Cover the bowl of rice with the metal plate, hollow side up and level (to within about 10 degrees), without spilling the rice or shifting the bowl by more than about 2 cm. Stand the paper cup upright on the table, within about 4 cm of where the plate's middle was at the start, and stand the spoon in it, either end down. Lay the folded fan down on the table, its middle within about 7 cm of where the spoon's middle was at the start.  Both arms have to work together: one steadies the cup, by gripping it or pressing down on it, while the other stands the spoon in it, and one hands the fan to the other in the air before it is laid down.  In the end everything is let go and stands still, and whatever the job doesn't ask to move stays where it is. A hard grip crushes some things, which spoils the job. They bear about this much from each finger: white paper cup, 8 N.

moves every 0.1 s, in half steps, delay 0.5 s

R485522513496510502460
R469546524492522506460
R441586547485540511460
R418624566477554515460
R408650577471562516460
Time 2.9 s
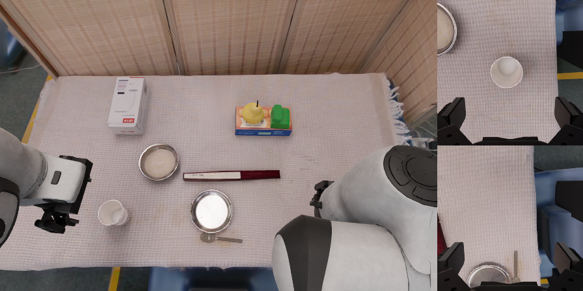C566 R548646268500600498489498401085e535560152 L420645281499600501491501400085e411560163

R403660583467564518469
R401658589467566518482
R399652591467566520500
R399650593469566518500
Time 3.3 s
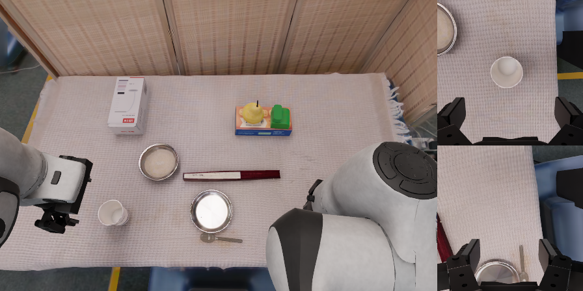C566 R542653272495600496474495404045e535557161 L420645281499600501491501400085e411560163

R399648591469566518500
R409634583471560516500
R418620574475554515500
R435592560481542511500
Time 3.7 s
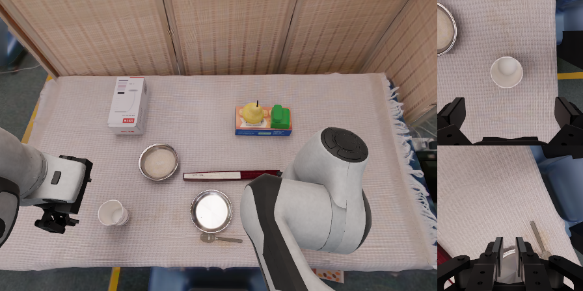C566 R528675282483598486445479419014e536553187 L420645281499600501491501400085e411560163

R447570547486532507500
R464540532490522505500
R477520521494514504500
R483508513498508502500
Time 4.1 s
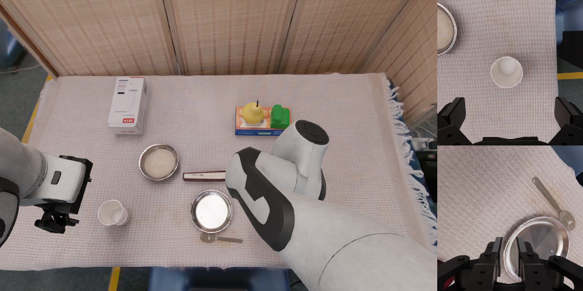C566 R515694293469593481427464443014e537557214 L420645281499600501491501400085e411560163

R488504507498506502500
R488504503498506502500
R488506503498506502500
R490506501
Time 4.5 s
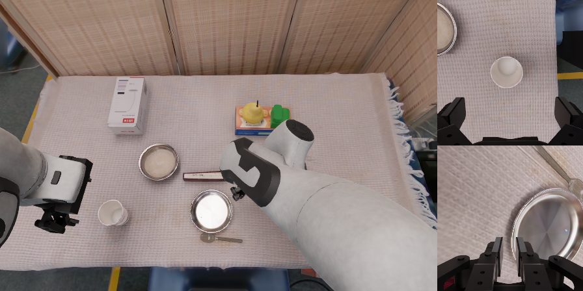C566 R510703298464591479422459453014e537562226 L420645281499600501491501400085e411560163

R492506502
R494506502
R498506502
R500504504
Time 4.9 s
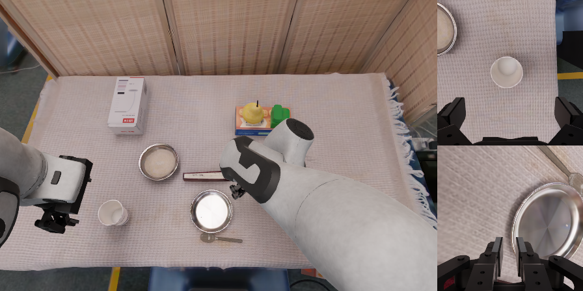C566 R510702298463591480421458455014e537563226 L420645281499600501491501400085e411560163

hold
hold
hold
hold
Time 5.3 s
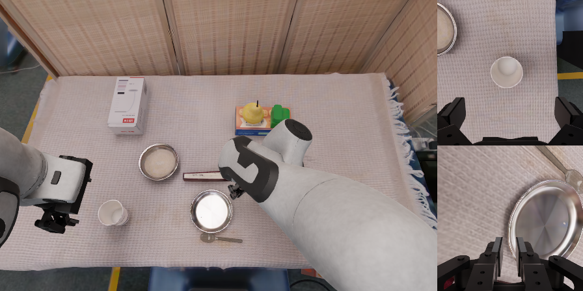C566 R508703298463590479421457456014e537563227 L420645281499600501491501400085e411560163

hold
hold
R496510494
R490520491
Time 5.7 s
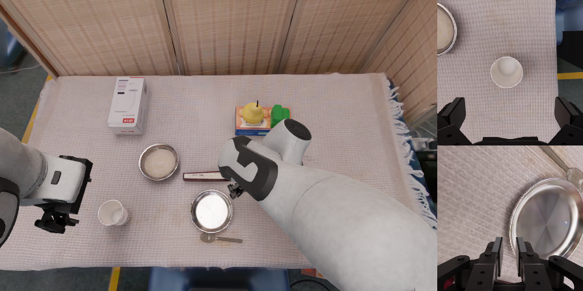C566 R508703299463591480421457456014e537564228 L420645281499600501491501400085e411560163

R483538485
R477552481
R479550479
R485542479
R493530484
R497520486
R497514488
R497512488
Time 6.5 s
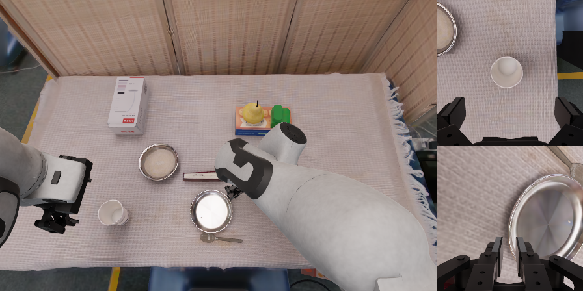C566 R505709298462590480420457457014e536565230 L420645281499600501491501400085e411560163

R497510488
R499510488
R501508488
R501504490
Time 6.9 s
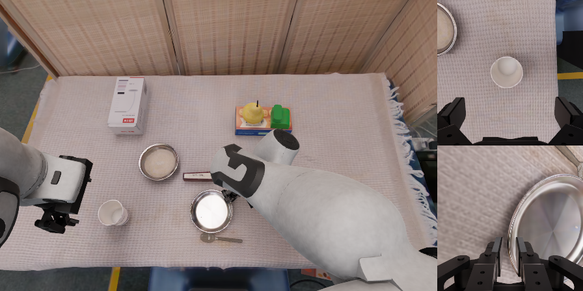C566 R504713297463590479420457458014e535567233 L420645281499600501491501400085e411560163

R501504490
R501504490
R501504490
R501504490
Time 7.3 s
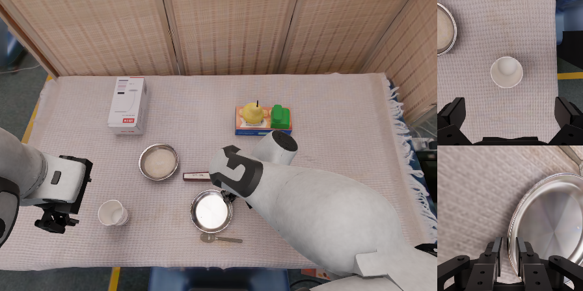C566 R503714297463590480420457458014e535568234 L420645281499600501491501400085e411560163

R501504490
R501504490
R501504490
R501504490
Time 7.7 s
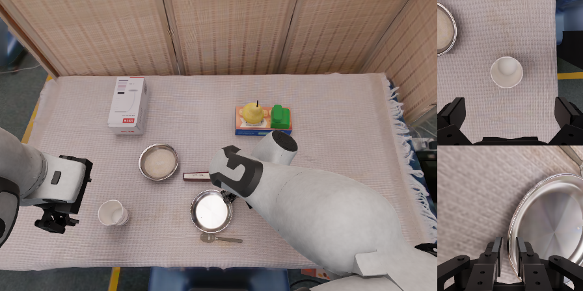C566 R503714297463590480420457458014e535568234 L420645281499600501491501400085e411560163

R501504490
R501504490
R501504490
R501504490
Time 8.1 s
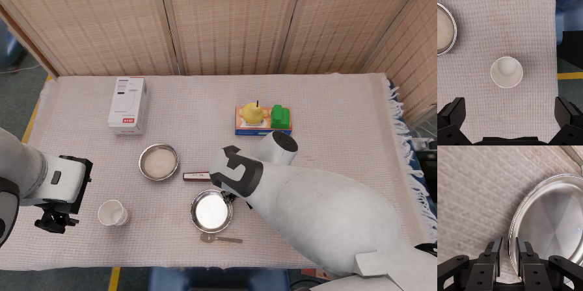C566 R504714297463590480420457457014e535568234 L420645281499600501491501400085e411560163

R501504490
R501504490
R501504490
R501504490500498500486
R501504490500498500486
R501504490500498500486
R503504490500498498493
R503504490500498498493
R503504490500498498493
R503504490
R503504490
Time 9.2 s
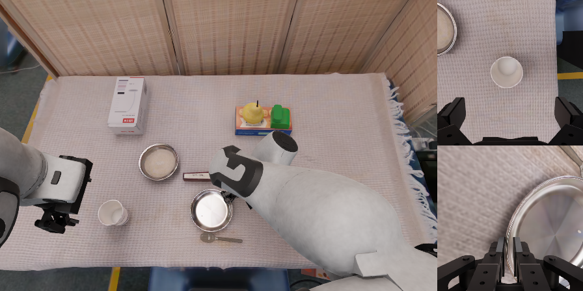C566 R503714297462590480421457457008e535568234 L420645281499600501491501400085e411560163

R503504490
R503504490
R503492490496498508493
R503480490489498517493
R501454488478500535493
R502432492471500548493
R495404516478500541494
R488388537489500525495
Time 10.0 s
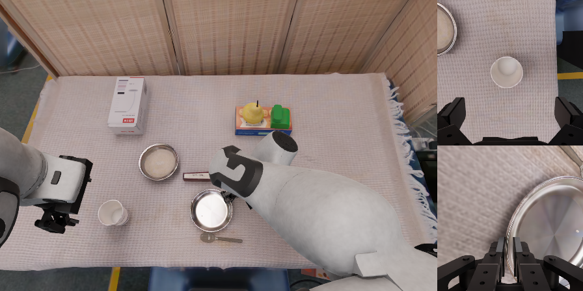C566 R503714297462590480421457456007e536568234 L420645281499600501491501400085e411560163

R444398573495500514495
R400410597498498508495
R369430617
R357454628494500502495
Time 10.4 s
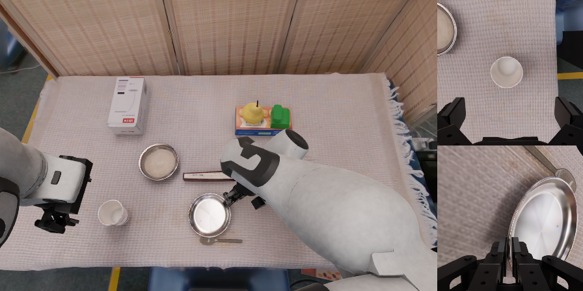C566 R502707293447579470430439463005e538568234 L420645281499600501491501400085e411560163

R358478636492500502495
R364494641490500501495
R387500630490500501495
R407502619490500499495
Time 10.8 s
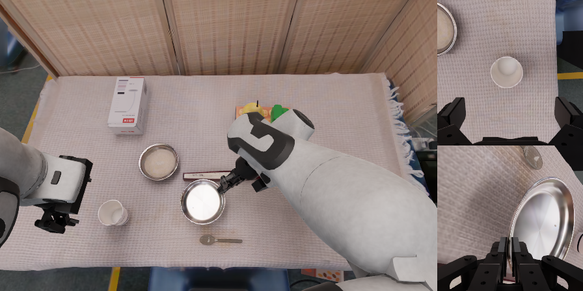C566 R492695305442576470434435461005e538569236 L420645281499600501491501400085e411560163

R439498595492498498495
R460494578492498496495
R485488551494498494495
R502486534494498494495
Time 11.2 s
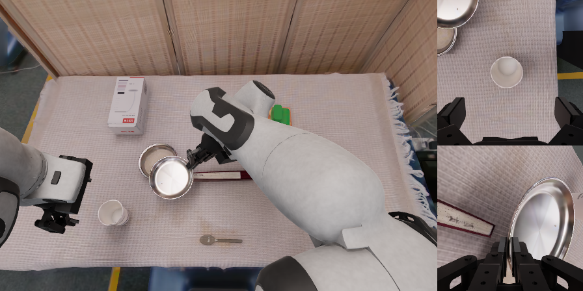C566 R468692322440574470436433462005e532577244 L420645281499600501491501400085e411560163

R513484519496498494495
R517484513494500492495
R518484509494500492495
R518484509494498492495
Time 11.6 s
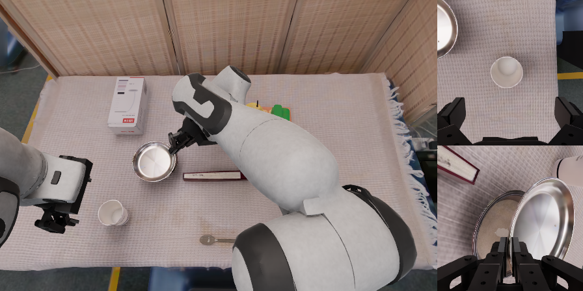C566 R458693333439573469437432463005e529587252 L420645281499600501491501400085e411560163

R516486509496498494495
R512490507
R508498504
R504504500
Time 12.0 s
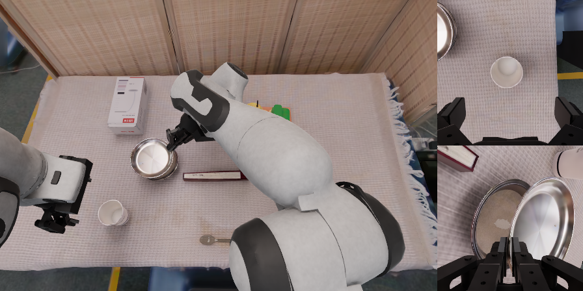C566 R457693335439573469437431463005e528590254 L420645281499600501491501400085e411560163

R500506498
R498504498
hold
R498496500
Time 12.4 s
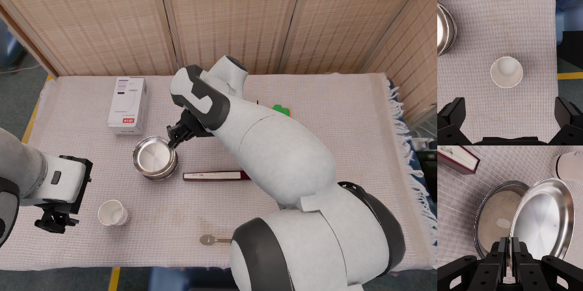C566 R459691336441574467435433464005e528590254 L420645281499600501491501400085e411560163

R498496500
R498496500
hold
hold
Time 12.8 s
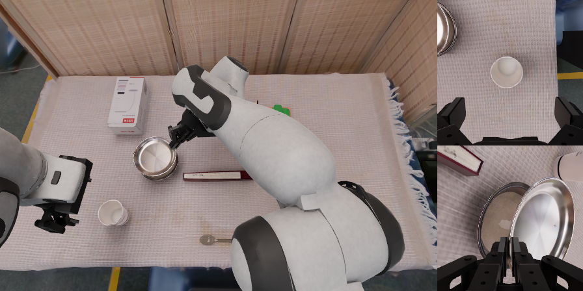C566 R459692336441574467435433465005e528590255 L420645281499600501491501400085e411560163

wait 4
R500510498
R500520500
R500538500
R498556502
R498556504
R498552506
R496540508
R495532510506500502495
R495524512506500502495
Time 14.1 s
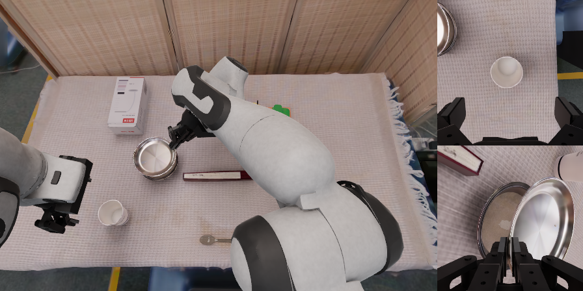C566 R459694335442574466435432465005e528592255 L420645281499600501491501400085e411560163

R495520512506498502495
R495516510506498502495
R495514510506498502495
R495512510506498502495
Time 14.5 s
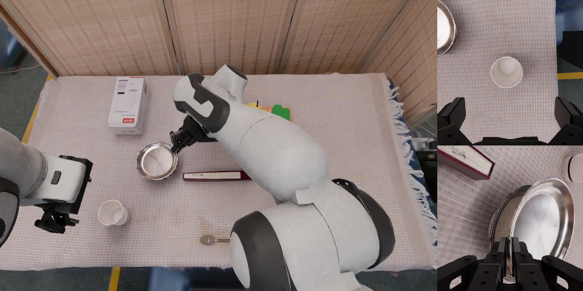C566 R459700335442574466434432467005e528594257 L420645281499600501491501400085e411560163

R495512510506498502495
R495512510506498502495
R496510508
R496508506
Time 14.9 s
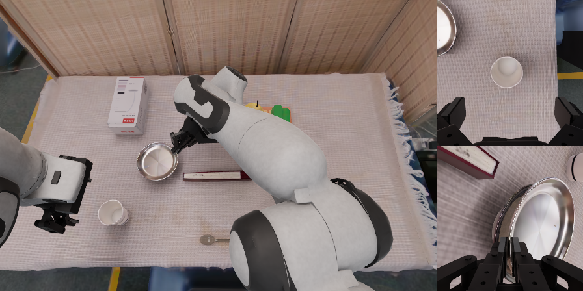C566 R459701335442574466434432466005e528595257 L420645281499600501491501400085e411560163

R498504504
hold
hold
hold
hold
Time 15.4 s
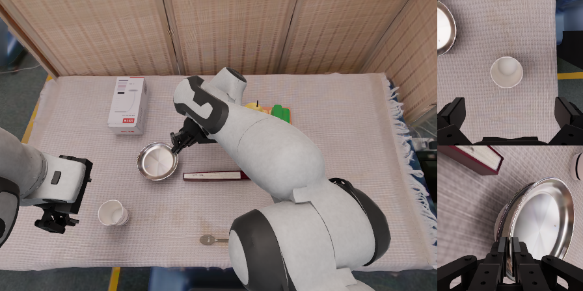C566 R459703336442574467435433464005e528596258 L420645281499600501491501400085e411560163

hold
hold
R500498498500502500535 L492520504497502488500
R500498498500502500535 L486538505495504474500
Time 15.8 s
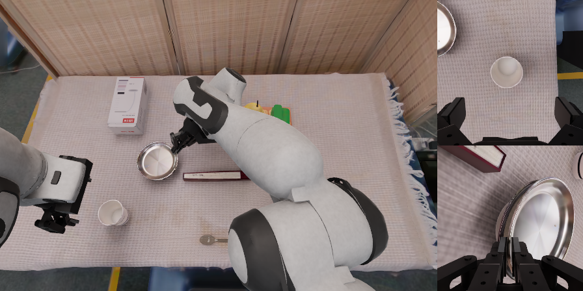C566 R459703336441574467435433464005e528596258 L420645281499600501491501400085e410560163

R500498498500502500535 L473574511491508451500
R500498498500500500525 L467606514488510433500
R500498498500500500513 L463626518484510425500
L463634522482510423500
R518478497 L465634526482512425500
R538458498 L462630534482512427500
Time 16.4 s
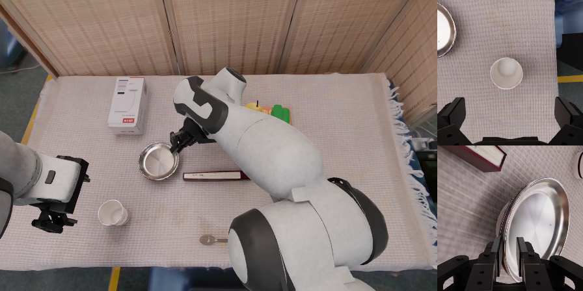C566 R459703336441574467435433464021e528596258 L419646281505600500490500401085e409560165

R559452453512482493500 L456626538480514429500
R571450404523464485500 L450624541480516433500
R560464401519468485500 L458598540484514455500
R559478371523460477500 L460596538486514461500
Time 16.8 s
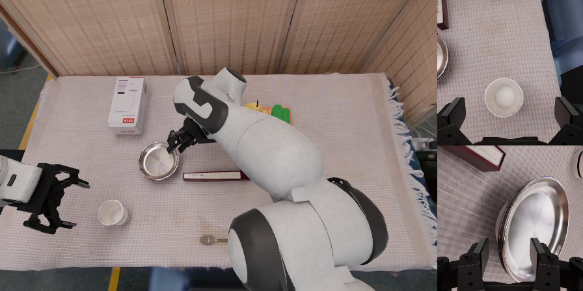C566 R459703337441574468435433464040e528595257 L412664281548587492483500401085e403556183

R560492353532454472500 L468586532486512459500
R563502331538444468500 L472564527490510459500
R564502317542440466500 L471554522494506466500
R567500309542438464500 L479536521497504478500
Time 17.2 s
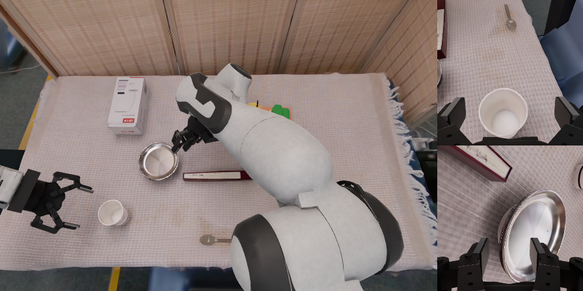C566 R465697332446578468438437453040e528588252 L407679283576563484479501402085e403557217

R569498310544438466500 L489518517499500486500
R570502314544438466500 L497502516501500490500
R570508318544436466500 L503494514502498492500
R565512337540442470500 L503492512504498494500
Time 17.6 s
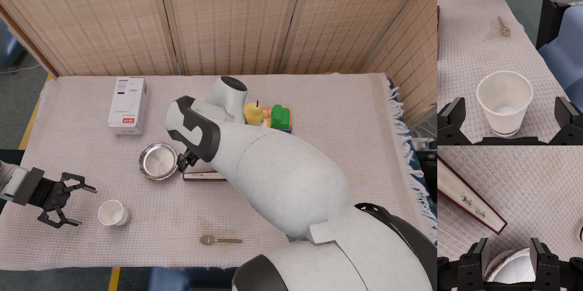C566 R472697314463588471446454429040e528573239 L403690285584548475473498404085e405568245

R558514357535448474500 L501496510502498494500
R548512390527460479500 L502498508
R539508418521470485500 L500500506
R525502451515482489500 L498502502
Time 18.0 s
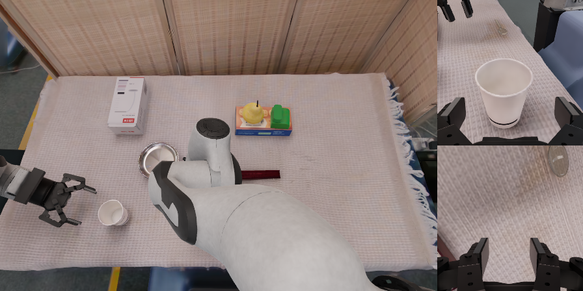C566 R479699289485597484465479409040e526561220 L402693286586544473471498404085e404574252

R515498475510490493500 L498504500
R507496486506496494500 L500506500
R504496492504498496500 L500504500
R502498492
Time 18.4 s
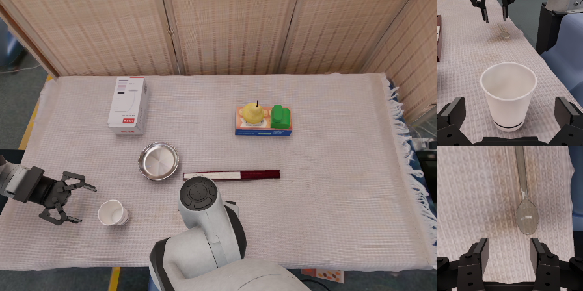C566 R485702271497600496486496401040e527555206 L402692288587542475472500404085e403574252

R502498492
R505498490
R504498492
R504498496
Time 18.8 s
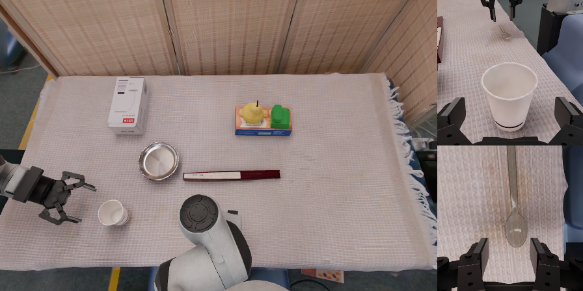C566 R487702269498600499489498401040e527554202 L402692288587542475472500404085e403574253

R504498500
R504498502
R502500502
hold
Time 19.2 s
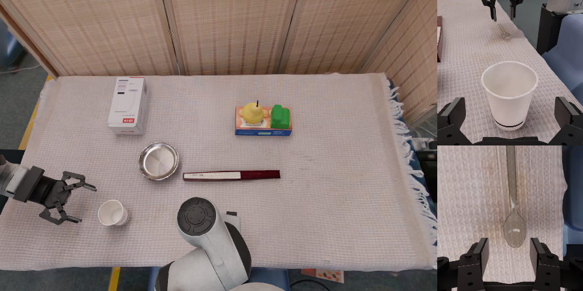C566 R487702268499600500490499400040e527554202 L402692288587542475472500404085e403575253

hold
hold
hold
R498516498500498500500 L512510497
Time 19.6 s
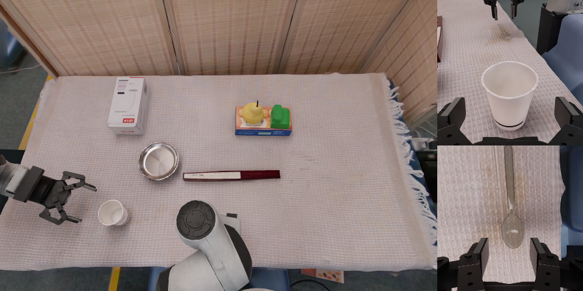C566 R487701267500600500490500400040e528554201 L402692288587542475472500404085e403575253

R498528494500496500500 L522520493
R498550492498492500500 L543536488
R497570490498490500500 L559552481
R494570494496492500500 L572562474
R492564498494496502500 L576566470
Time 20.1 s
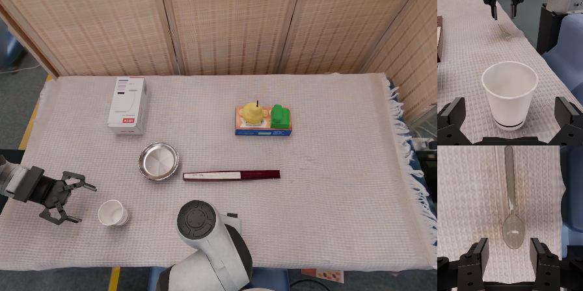C566 R487701268500600501490501400040e528554201 L402692288587542475472500404085e403575253

R494552502 L564554471
R496542508 L547540477
R495532512 L531528482
R493528514 L521520487504498504500
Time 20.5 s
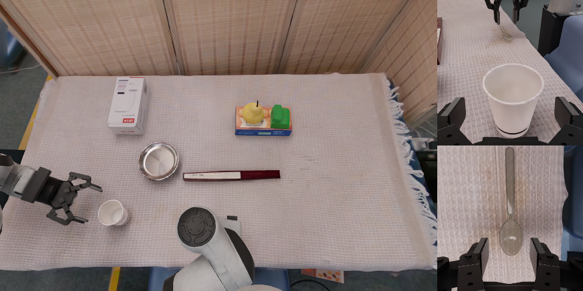C566 R488706266501600502496502400040e527555205 L408696287588540474472500404085e404575254

R491524514 L517518489504498504500
R491524514 L517516489504498504500
R489522513 L517516489
R489520513 L515516489
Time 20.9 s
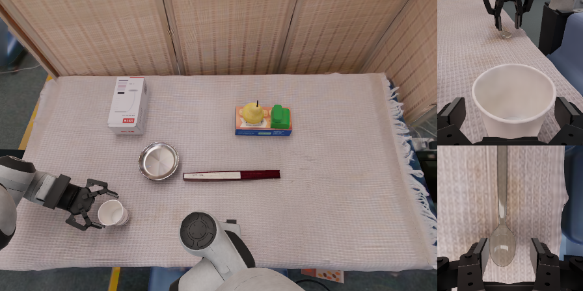C566 R488711264500600501497501400040e526557211 L416702284588540473471499404085e407576256

R489518513 L513514489
R489516513 L511512491
R489516513 L509512490
R491516510 L508510492
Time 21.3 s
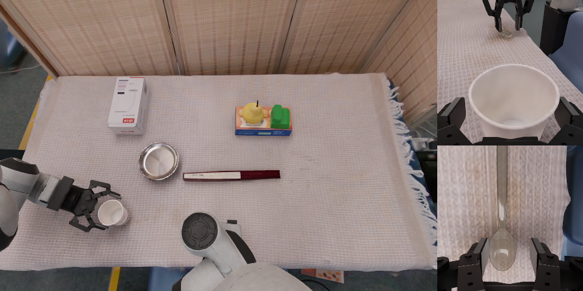C566 R488713264500600501497501400040e525557212 L418703284588540474472500404085e407576256

R492514506 L509510490
R494508502 L508508492
L506502494
L504498498
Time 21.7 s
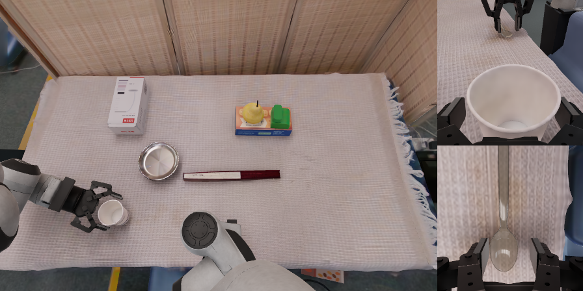C566 R488713265500600501496501400040e525558214 L418703284588540474472500404085e408577256

R502494500 L502494500
R502494500 L500492502
R504494500 L500494502
R504494498 L500496502
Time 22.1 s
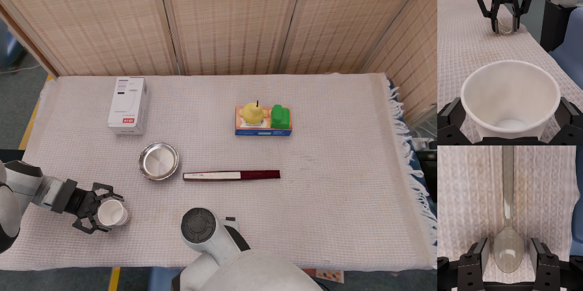C566 R487716266500600499496499400040e524559217 L419705283587542474472500404085e408576256

R504494498
R504494498
R502494498
R504494498
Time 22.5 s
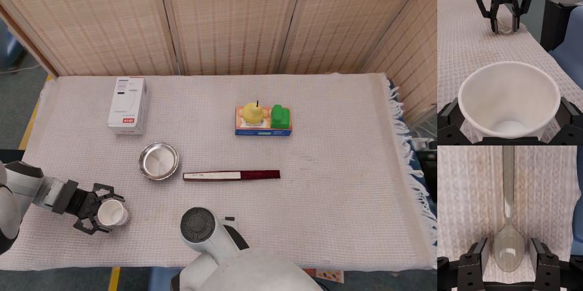C566 R486716266500600499496499400040e524559217 L420705283587542475472501404085e409576255

R504494498502500500460 L498502500498500502478
R504496496502500500460 L498502500498500502478
R504498496500500500460 L498500500498500500480
R504500494500500500473
R502500496500500500474
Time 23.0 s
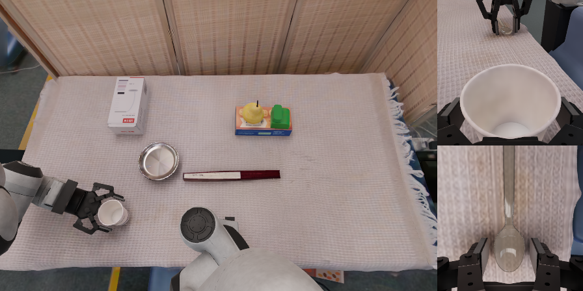C566 R486715266500600499496499400040e524559217 L420704283587542475472501404085e408575255

R500500498500500500474
hold
hold
hold
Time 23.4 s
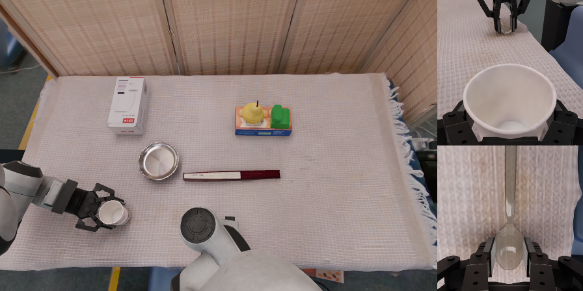C566 R487715266500600500496500400026e524559216 L420704283587542475472501404063e408575255

hold
hold
R500476500 L498480498
R500450500 L498460498
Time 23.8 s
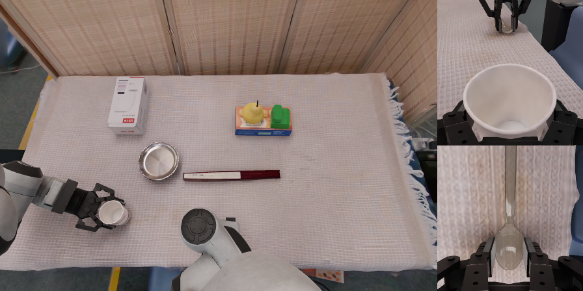C566 R487715266500600500496500400026e524559215 L420704283587542475473500404063e408575255

R500418498 L498430498
R504392496 L498404498
R508412494 L496414494
R510442493 L499436490
R511476491 L501464484
R509500488496496500490 L501482482
